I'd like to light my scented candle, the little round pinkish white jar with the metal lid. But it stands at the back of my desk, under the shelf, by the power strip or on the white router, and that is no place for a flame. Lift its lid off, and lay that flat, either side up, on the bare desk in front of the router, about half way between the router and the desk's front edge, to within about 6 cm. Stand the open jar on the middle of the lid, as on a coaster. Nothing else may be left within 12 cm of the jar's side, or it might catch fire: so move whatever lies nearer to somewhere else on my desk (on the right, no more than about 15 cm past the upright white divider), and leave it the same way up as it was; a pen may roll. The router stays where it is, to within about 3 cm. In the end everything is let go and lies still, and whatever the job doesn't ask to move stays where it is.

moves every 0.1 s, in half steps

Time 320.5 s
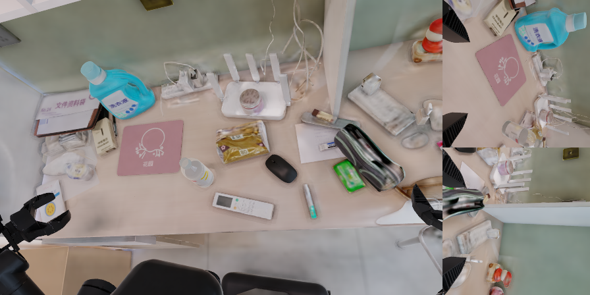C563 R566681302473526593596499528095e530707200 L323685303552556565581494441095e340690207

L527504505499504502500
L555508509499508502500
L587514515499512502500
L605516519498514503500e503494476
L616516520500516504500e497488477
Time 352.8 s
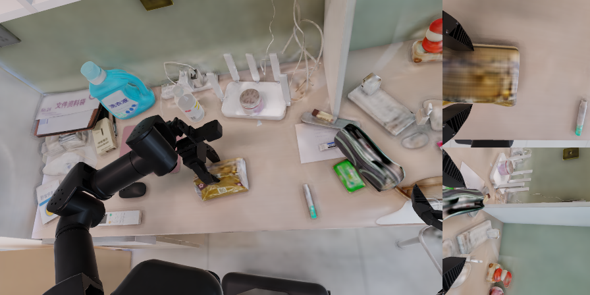C563 R566681302473526593596499528095e530707200 L433722322530592475509471405076e357661289

L432508446496498502493
L429510451496498502493
L426510456496498502493
L424510459
L421510465
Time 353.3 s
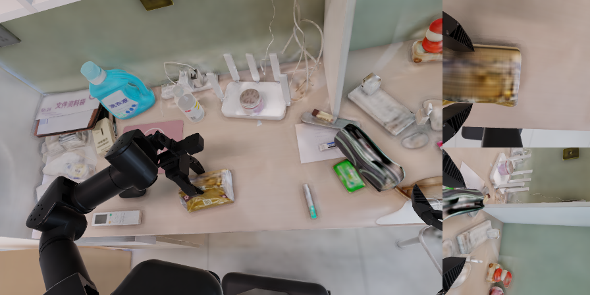C563 R566681302473526593596499528095e530707200 L421721315530592474511470405075e345661281

L500500500500500500490
L500500500500500500490
L511500493502508497490
L489504496499500502486
L511504502499500502486
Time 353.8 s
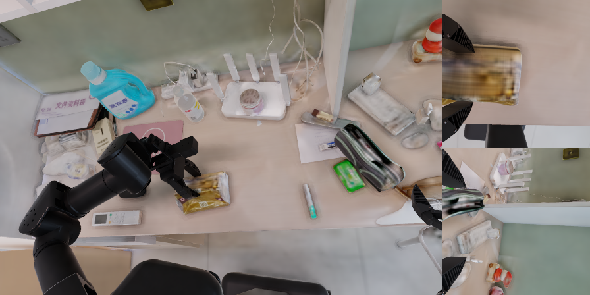C563 R566681302473526593596499528095e530707200 L418721313531592475508471405071e341660278

L511504502500500500486
L504504500500500500493
L501504498500500500493
L501504498499500502493
L501504498499500502518
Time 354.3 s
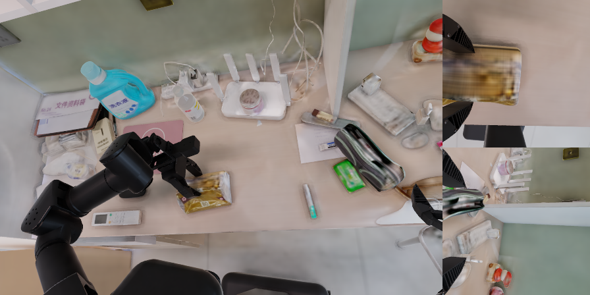C563 R566681302473526593596499528095e530707200 L419721314531592475509471405071e342660279

L501504498500500500518
L499502497500500500513
L500498500500500500505
L500496504
L500496504
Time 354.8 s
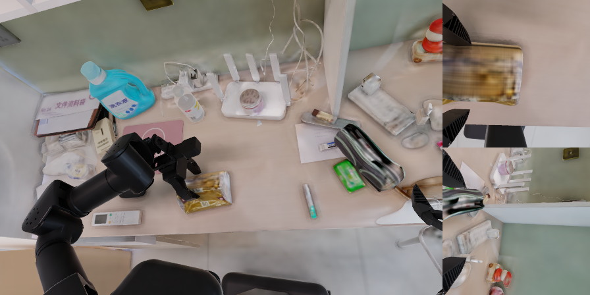C563 R566681302473526593596499528095e530707200 L419722313530592474509470405088e343660279

L501498503
hold
L509472508502502501500
L519448511502502504500
L552458510512504512500
L578482502518508517500
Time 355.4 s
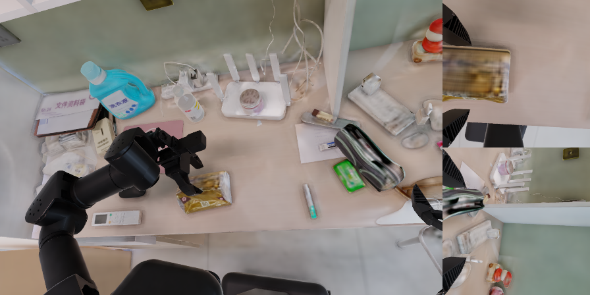C563 R566681302473526593596499528095e530707200 L423715315526594477510474404088e347657284

L592492494518510520495
L585490502520506521495
L591492508524504526491e633374566
L605496504526506530493e663384558
L580524503521504524484e634430538
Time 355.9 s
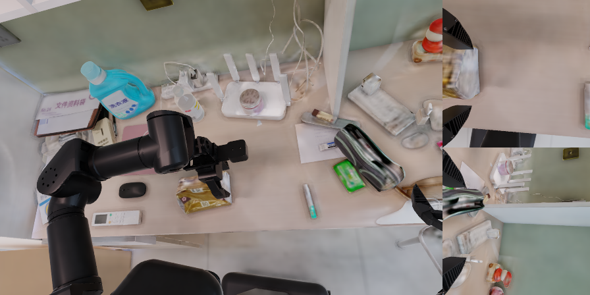C563 R566681302473526593596499528095e530707200 L446717313509599490506490401079e372640299

L549550508516502516486e591476519
L509566505505500508481
L494568499499498502487
L491562492497500501493
L489554496e498502499
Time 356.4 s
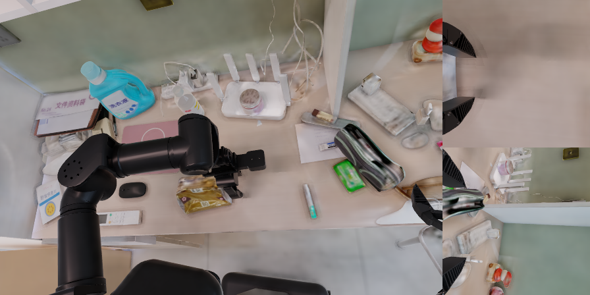C563 R566681302473526593596499528095e530707200 L449731314504600494506494400059e381640301

L478532494e488482497
L465510500
L461500500
L458500496
L449500493e455474489
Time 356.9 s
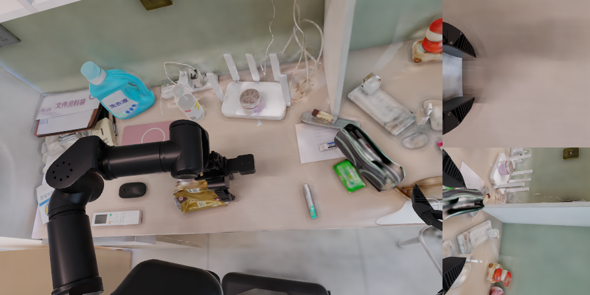C563 R566681302473526593596499528095e530707200 L440734313504600494506494400059e373638299

L440500492e450470486
L432500492
L435500492
L438500491
L438500491
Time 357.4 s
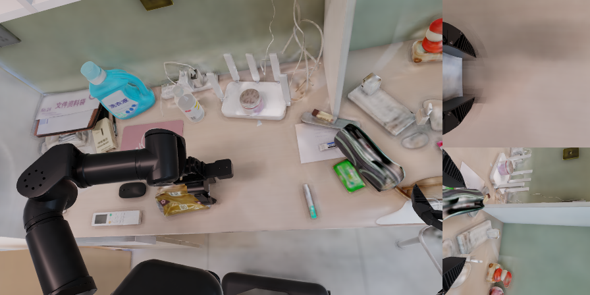C563 R566681302473526593596499528095e530707200 L424734311504600494506494400059e360633295

L439500489
L439500489
L465500493
L489500496
hold
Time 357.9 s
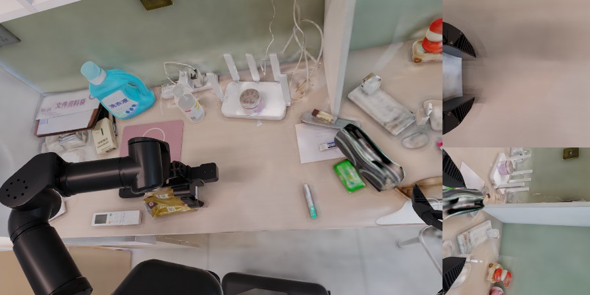C563 R566681302473526593596499528095e530707200 L414734310504600494506494400059e352631290

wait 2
L519476511
L537452524
L554432546504498498500
L559428556504494498500
L567440579504484489506
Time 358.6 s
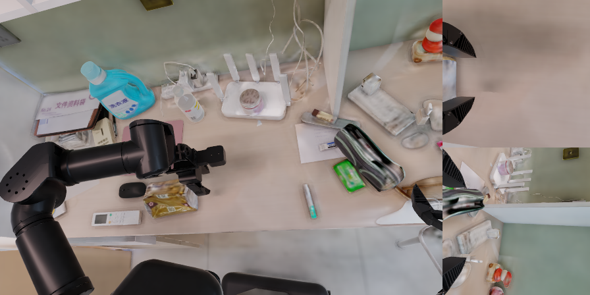C563 R566681302473526593596499528095e530707200 L426721319506600495509494401059e360626294

L570454598506476482506
L567466610506470478511
L570474609508468475509
L566478612510464476513
L569478611509466477509
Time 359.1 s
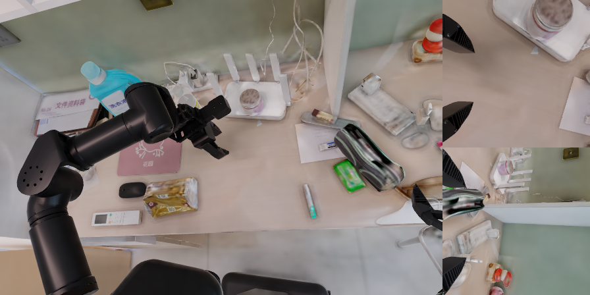C563 R566681302473526593596499528095e530707200 L443712348526596508536498407073e370629298

L570478614512468477512
L568478613512466477509e555542517
L565480609512466479512e561546515
L567482605512468479509
L557486588511474481510
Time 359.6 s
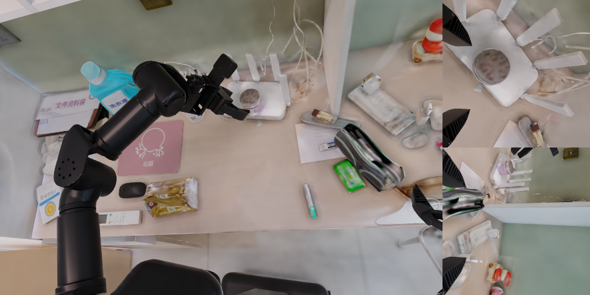C563 R566681302473526593596499528095e530707200 L460705377538588529560500420089e385636301

L543488572511478486507
L522496537504488493500
L510502506
L501504498
L501504498
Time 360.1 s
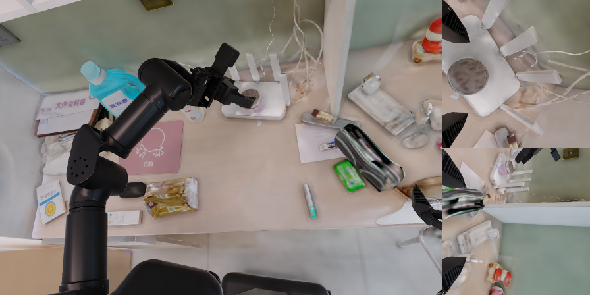C563 R566681302473526593596499528095e530707200 L464704384540585535566500425094e391637302

L502504497
L502504497
L501504498
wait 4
L499524502
L500548504
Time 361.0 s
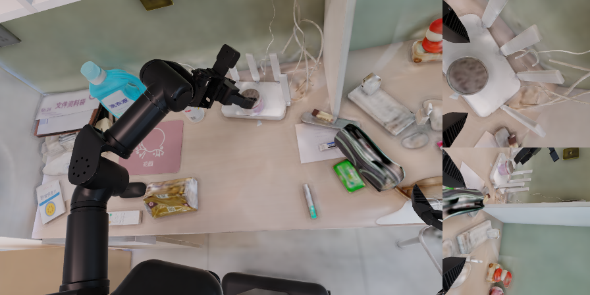C563 R566681302473526593596499528095e530707200 L464707384540585535566500425094e392639302

L503554507
L508544507
L508534507
L506530506
L502518504502498501460
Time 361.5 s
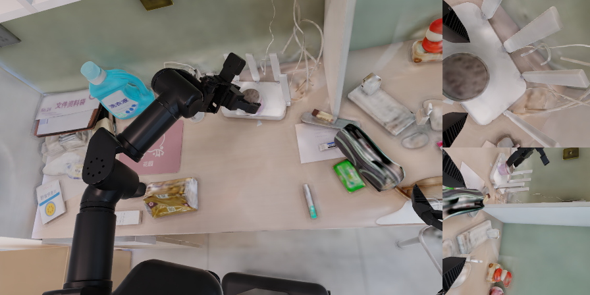C563 R566681302473526593596499528095e530707200 L465717385539585535566500425093e395643302

L502506501502500501460
L503498499501500498460
L501496503501500498460
L501498503500500500460
L501498503500500500460
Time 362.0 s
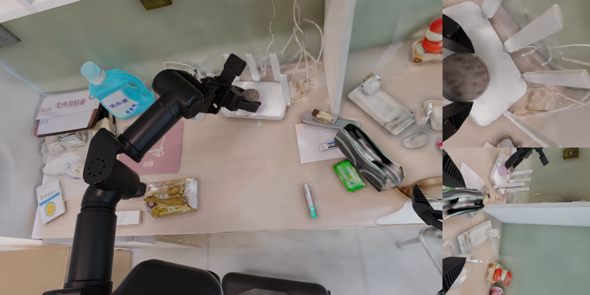C563 R566681302473526593596499528095e530707200 L465717385540585535566500425071e395644302

L502498501500500500460
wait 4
L500470500
L500440500
L495432469503508499490
L490444436503514499490
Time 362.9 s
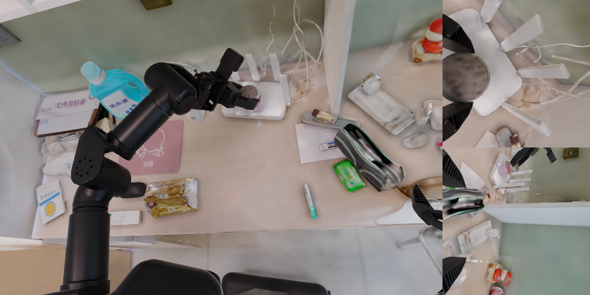C563 R566681302473526593596499528095e530707200 L465707381540585534564500423071e389640301

L486490403500520500490
L489522389500524500490
L485546377497526501490e413558478
L485546377498526499490e423560473
L487542378497524498490
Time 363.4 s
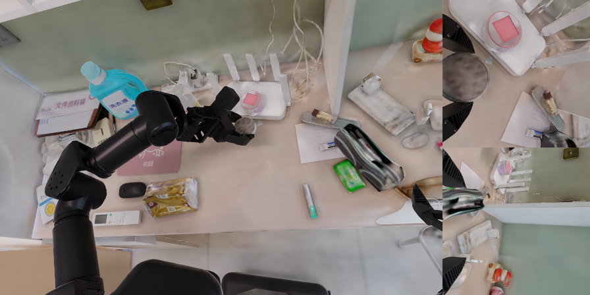C563 R566681302473526593596499528095e530707200 L461713353547585525547500412071e367648297

L486542380498524499490
L487546385500524500490
L484556390500522500490e451546466
L490566424498514499490e471552471
L494578455496508500490
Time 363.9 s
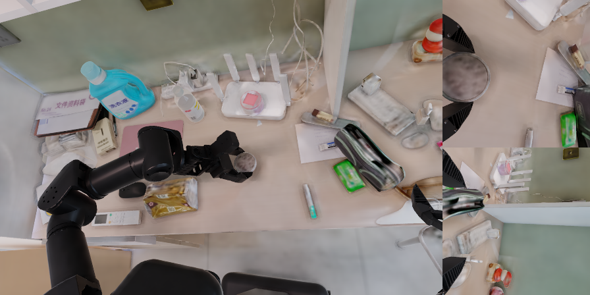C563 R566681302473526593596499528095e530707200 L458726330551584517531501405071e356657290

L496564479
L496548488
L497534498
L497532498
L499520497500500500524
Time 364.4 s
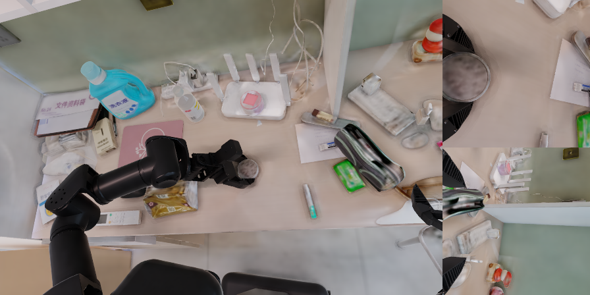C563 R566681302473526593596499528095e530707200 L458736328551585516530500405071e355661288

L499510497500500500524
L498506496499500502522
L501504498500500500512
Le500510496
hold
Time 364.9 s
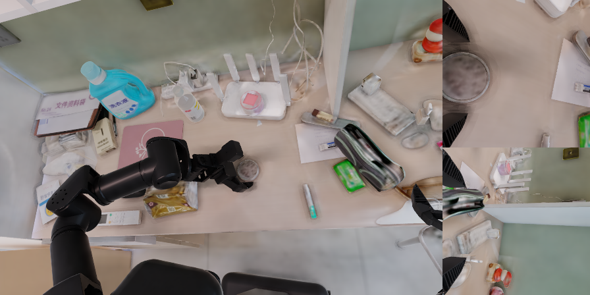C563 R566681302473526593596499528095e530707200 L458737328551585516530500405095e356662288

hold
hold
hold
hold
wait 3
L499468502
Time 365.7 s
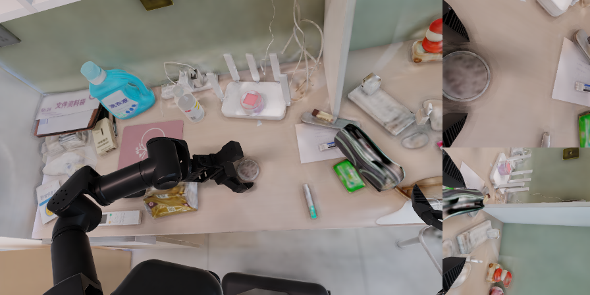C563 R566681302473526593596499528095e530707200 L458736327551585515530500404095e356662288

L499436502
L502412539503492499500
L503410569503484499500
L507430605503478499500
L509452626503474499500e558494528
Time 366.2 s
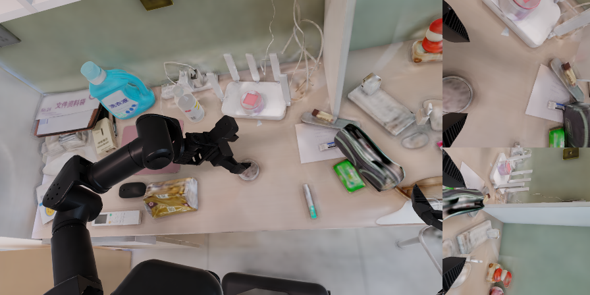C563 R566681302473526593596499528095e530707200 L459719342548585521540500408095e362655293

L507466632500472500500e567498528
L510468627499470497500
L505468629500470500500
L505466629502472501500
L503470609502476501500
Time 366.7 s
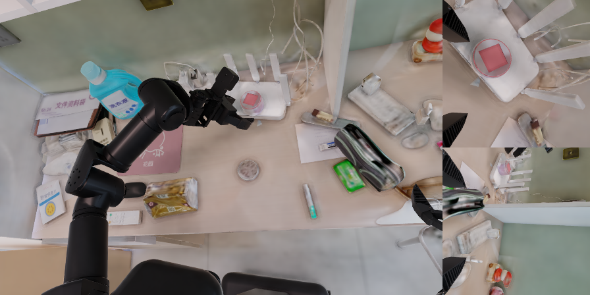C563 R566681302473526593596499528095e530707200 L461712373542585532561500421095e380651300

L502476587500480500500
L498486550500488500500
L498492520
L497498505
L500496504
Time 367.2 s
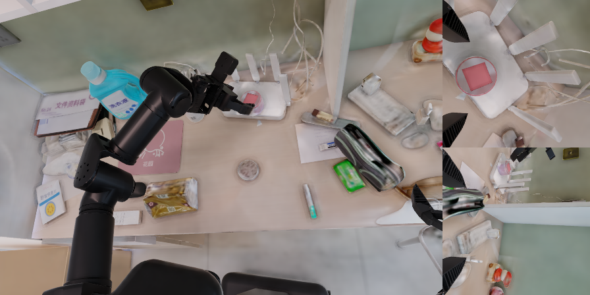C563 R566681302473526593596499528095e530707200 L462710382540585534566499425095e388647301

L498496503
L498496503
L499498502
L499498502
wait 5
L508528507
L515558514
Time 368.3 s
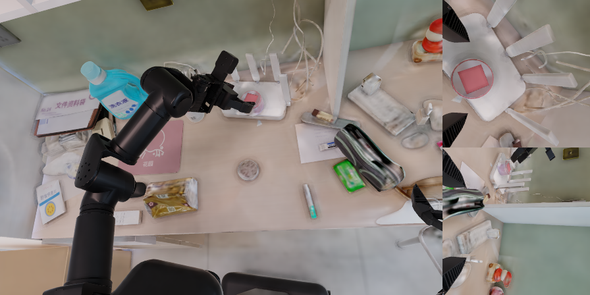C563 R566681302473526593596499528095e530707200 L463712384540584536567500425095e390648301

L516572508
L511568504
L509552505
L506544501
L505524499500502500460
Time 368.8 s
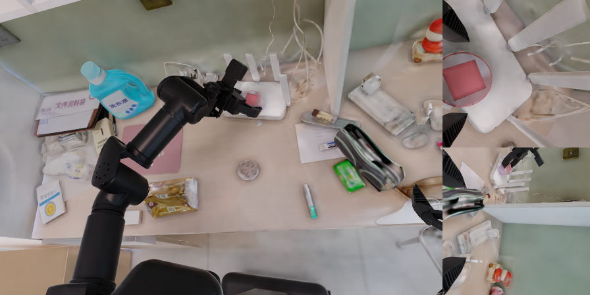C563 R566681302473526593596499528095e530707200 L465724386540585535566500425093e396652300

L502512497500502500460
L499506497500500500460
L499506497500500500460
L499506497499500502460
L498506499499500502460
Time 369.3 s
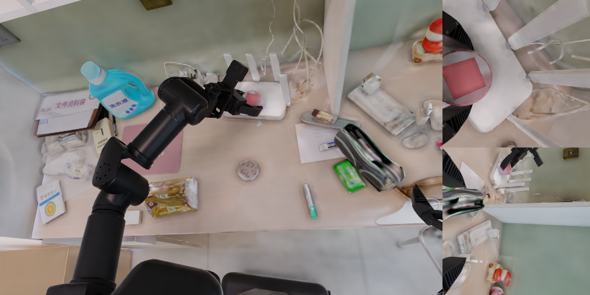C563 R566681302473526593596499528095e530707200 L466724386540584535566500425076e396653300

L498504499500500500460
L499504497
L499504497
L498504499
L498504499
L499504497
L499504497
L498504499
L498504499
L499504497
L499504497
L498504499
hold
L499504497
L499474495
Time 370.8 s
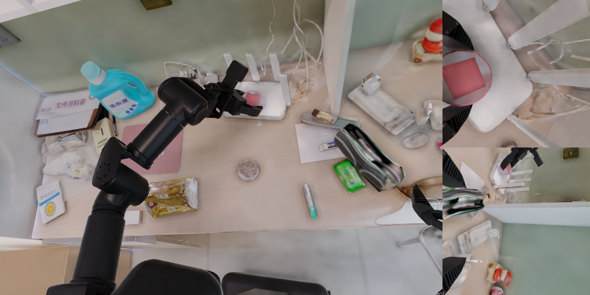C563 R566681302473526593596499528095e530707200 L465724385540585535566500425076e394653300

L498444492
L495434457500514500490
L496438425504524498490
L490472396503530499490
L493496379501534498490
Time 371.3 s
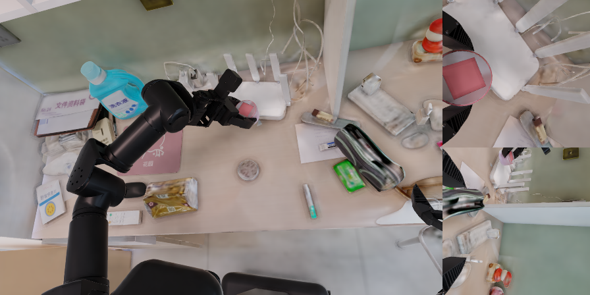C563 R566681302473526593596499528095e530707200 L462715368545585528553500415076e378652299

L490508376500536500490e418532474
L488510379500534500490e427530470
L493504398499528497490
L493502419501522498490
L499496460503512499490
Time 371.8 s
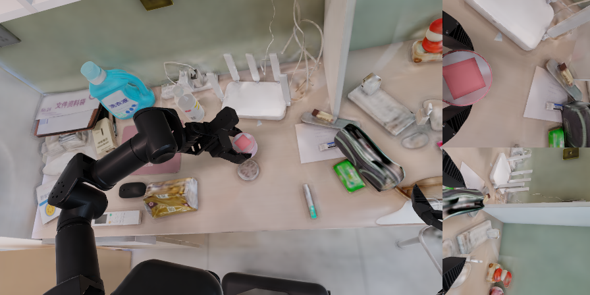C563 R566681302473526593596499528095e530707200 L459718343550585516531499405076e363656294

L503496488
L504492500
L504492500
L503492502
L503492502
L503492502
L502494501
L502496501
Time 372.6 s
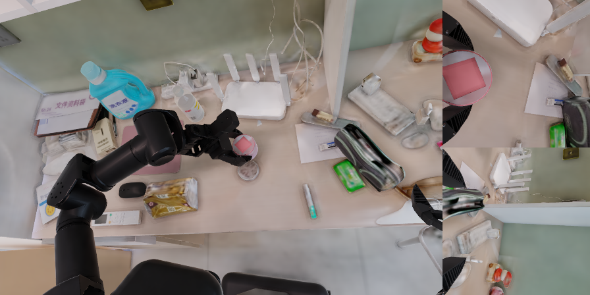C563 R566681302473526593596499528095e530707200 L460718342550585516530500405076e362657293

hold
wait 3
L495506474
L491510448
L490524431
L490530431
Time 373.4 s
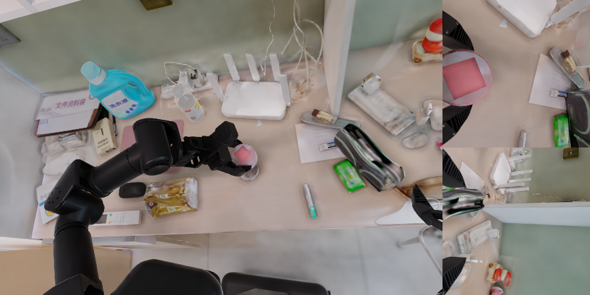C563 R566681302473526593596499528095e530707200 L458719333550585517531501405076e358659291

L493536454
L496540479
L499536495
L498532492
L499518495
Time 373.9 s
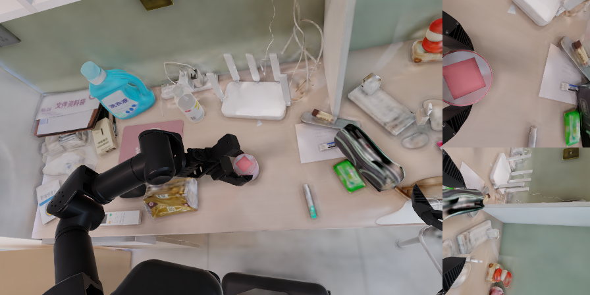C563 R566681302473526593596499528095e530707200 L458726329550585516530500405076e356663288

L499510495
L499504497
L499504497
L499504497
L499504497
L499504497
L499504497
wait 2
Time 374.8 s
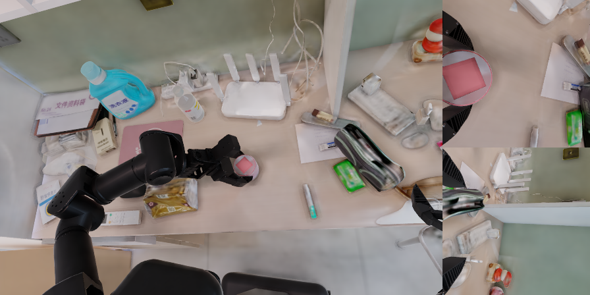C563 R566681302473526593596499528095e530707200 L458727328550585516530500405076e356664288

hold
hold
L500500500500500500520
L500500500500500500520
L500500500500500500517
L500500500500500500510
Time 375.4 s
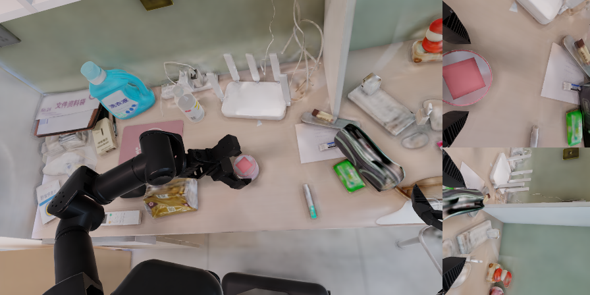C563 R566681302473526593596499528095e530707200 L458727328550585516530500405093e356663288

hold
hold
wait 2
L492470498
L482440494
L466412498
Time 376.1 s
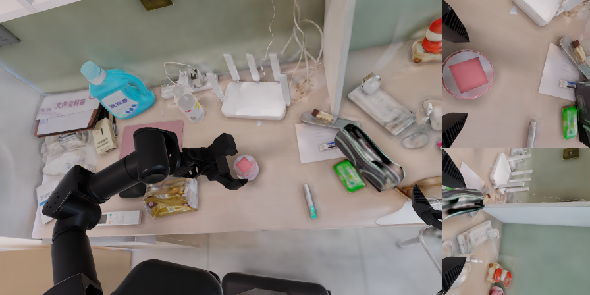C563 R566681302473526593596499528095e530707200 L456722327550585515530499405095e355662288

L455406494
L430412489
L410420479
L415436479
L430448484
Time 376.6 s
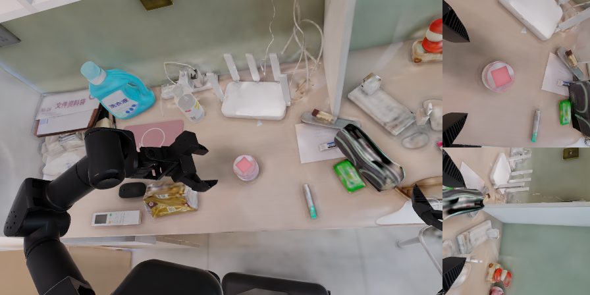C563 R566681302473526593596499528095e530707200 L439702322550585515530499405095e340650280

L461472491
L488490500
hold
hold
hold
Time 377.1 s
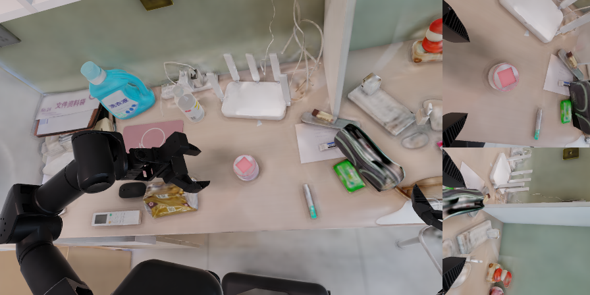C563 R566681302473526593596499528095e530707200 L434699321550585516530500405095e337648277

hold
hold
hold
hold
hold
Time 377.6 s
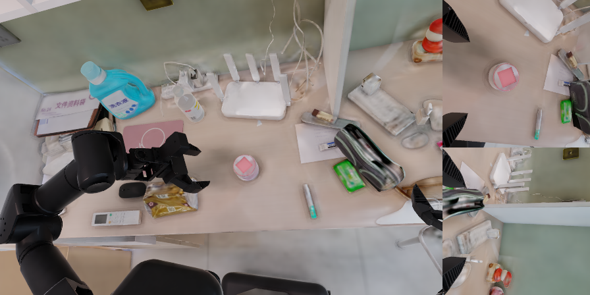C563 R566681302473526593596499528095e530707200 L434699321550585516530500405095e337648277

hold
hold
hold
hold
hold
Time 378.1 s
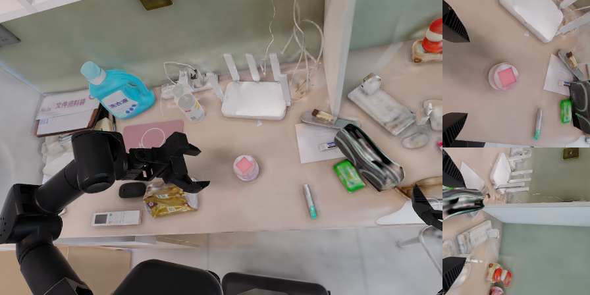C563 R566681302473526593596499528095e530707200 L434699321550585516530500405095e337648277

done
